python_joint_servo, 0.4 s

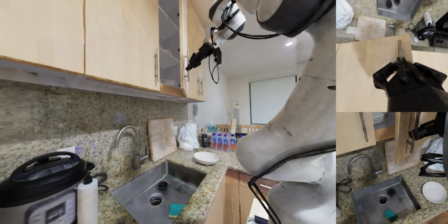R joints -56 -32 4 -101 50 92 -59, 416 -170 873, 75 22 -62, -29 96 -1, 12. Camera 39 401 590, 70 -71 1, -71 -70 -2
arm.servo_j([-0.973, -0.553, 0.068, -1.755, 0.877, 1.608, -1.030])
arm.gripper.move(0.012)

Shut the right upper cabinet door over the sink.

arm.servo_j([-0.971, -0.538, 0.179, -1.750, 0.879, 1.726, -0.937])
arm.gripper.move(0.000)
